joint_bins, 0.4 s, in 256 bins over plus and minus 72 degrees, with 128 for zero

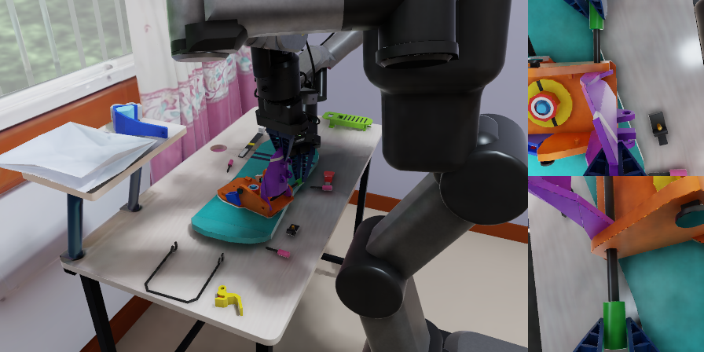R joints -44 -58 74 -84 59 -50 33, 240 -105 40, -26 66 -71, 82 -24 -52, 15. L joints -86 41 -86 -119 -102 -66 -84, 247 9 158, -3 -17 -99, -97 24 -1, 5. Camera -64 816 601, 35 -79 -50, -91 -41 0

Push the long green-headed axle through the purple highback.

128 127 129 127 128 129 128 0 128 128 128 128 128 128 128 5
